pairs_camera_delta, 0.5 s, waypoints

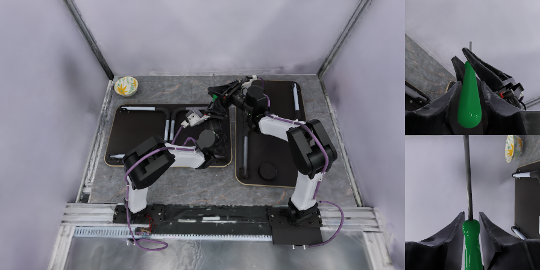R 39 -181 896, -72 -58 37, 4 49 87, 17. L 42 -124 857, -22 -92 33, 61 -39 -69, 22. Camera 944, -3 -47 -88

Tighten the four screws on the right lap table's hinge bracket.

R: position x=+0 y=+0 z=+0 grip=+28 | L: position x=+0 y=+0 z=+0 grip=-22
